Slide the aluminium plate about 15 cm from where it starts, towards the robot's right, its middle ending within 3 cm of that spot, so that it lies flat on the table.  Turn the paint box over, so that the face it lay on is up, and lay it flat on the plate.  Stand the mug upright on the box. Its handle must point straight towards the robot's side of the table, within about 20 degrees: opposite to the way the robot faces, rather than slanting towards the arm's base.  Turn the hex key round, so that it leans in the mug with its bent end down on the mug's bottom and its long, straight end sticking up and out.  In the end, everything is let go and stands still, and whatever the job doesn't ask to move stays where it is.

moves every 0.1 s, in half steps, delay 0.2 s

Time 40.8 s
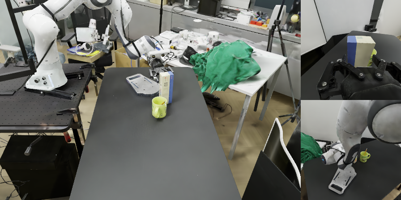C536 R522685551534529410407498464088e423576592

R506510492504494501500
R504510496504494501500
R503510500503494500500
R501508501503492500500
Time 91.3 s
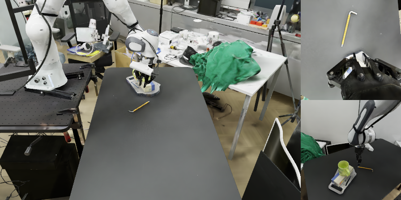C536 R486700559484599502413485548026e421545558

R524536453470524496500
R523526463477516494500
R520524469477514494505
R520518472480514494505
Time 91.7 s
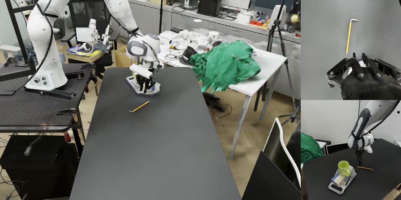C536 R487706554482598493419489558026e424550563

R519516473480512494500
R518514476482510496500
R516512479483510494500
R514510480484510496500
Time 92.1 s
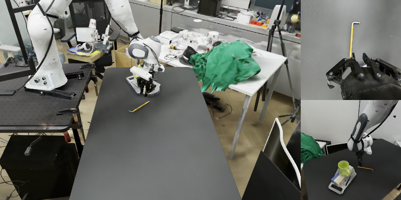C536 R488709550482598488423493563032e426554565

R514510480484510496500
R513508479484508496500
R513504485486506497500
R511500489489504497500
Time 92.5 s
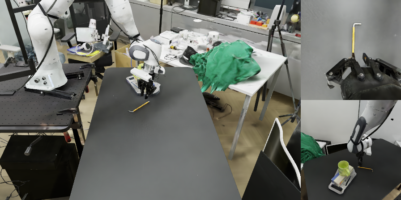C536 R489712548481597485426496567031e427557567

R510496493490502496500
R509492494492502497500
R509492494492502497500
R509492494492502497500
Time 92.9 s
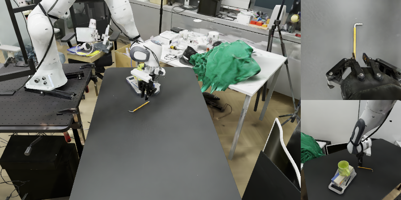C536 R489713547481597484426497567031e427558568

R504492496493502499500
R503496497
hold
hold
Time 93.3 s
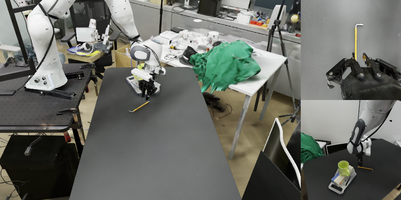C536 R490712547482596481426500568031e427558569

hold
hold
hold
hold
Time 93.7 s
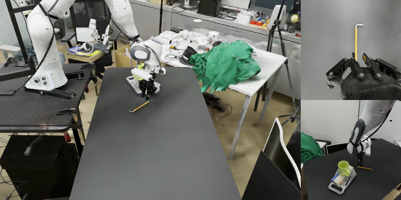C536 R490712546482596480427500568031e427558569

hold
R513520507501498499500
R524538513501496499500
R523554511
R517564509
R508560503
R507552499
